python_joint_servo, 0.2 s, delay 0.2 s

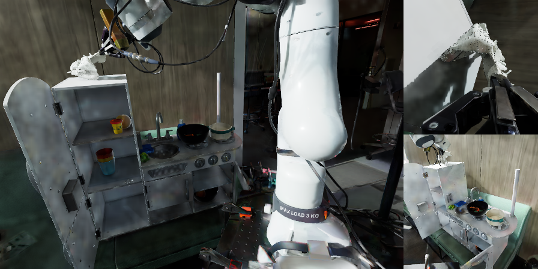R joints 11 5 -19 -100 57 165 29, 769 -116 502, 92 7 -39, 39 3 92, 9. Camera 17 516 418, 42 -85 -31, -90 -43 -4
arm.servo_j([0.194, 0.088, -0.338, -1.754, 0.993, 2.885, 0.513])
arm.gripper.move(0.009)

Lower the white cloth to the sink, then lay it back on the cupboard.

arm.servo_j([0.183, -0.010, -0.353, -1.949, 0.887, 2.864, 0.554])
arm.gripper.move(0.000)
